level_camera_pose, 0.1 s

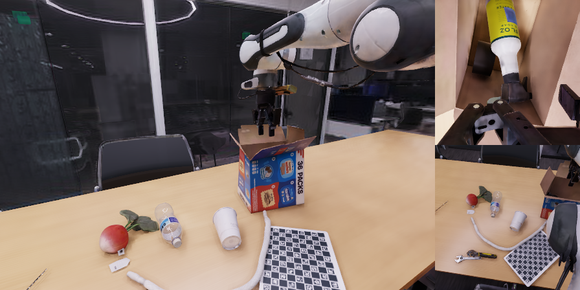R 185 201 795, 5 99 -11, 45 -12 -88, 61. Camera 501, -1 29 96, 100 2 0
R546550449505599489545488412061

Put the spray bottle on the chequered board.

R542563448505599490544489411060
